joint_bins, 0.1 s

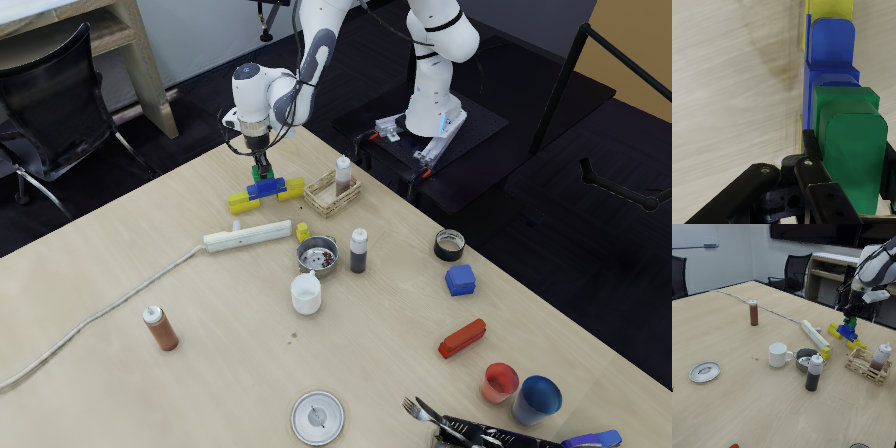R joints -10 30 -6 -118 5 149 -1, 573 -155 132, 0 0 -100, 32 95 0, 31. Camera 1091 795 1122, -42 -49 -76, -76 65 0

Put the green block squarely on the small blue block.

128 128 128 128 128 128 128 1
